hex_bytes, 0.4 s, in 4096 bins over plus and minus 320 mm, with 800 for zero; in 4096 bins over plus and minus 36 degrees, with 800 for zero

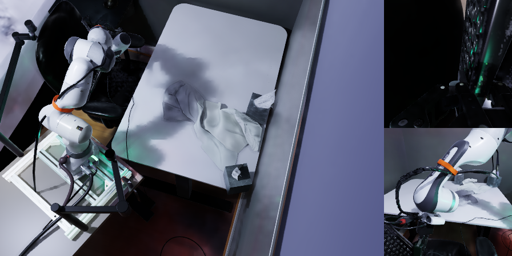R -541 1711 1374, -51 82 27, 82 56 -14, 20. Camera 1710, 0 89 46, 100 0 0

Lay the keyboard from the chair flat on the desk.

82571061F7ED5B987CFF3
